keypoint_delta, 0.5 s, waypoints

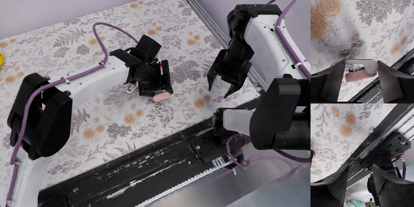R 201 560 352, 0 100 2, 87 1 -50, 49. L 24 649 399, 43 84 31, 89 -45 -4, 65. Camera 690, 0 88 47, 100 0 0

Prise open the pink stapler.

R500500500496500503504500498 L483477499452538498478511428
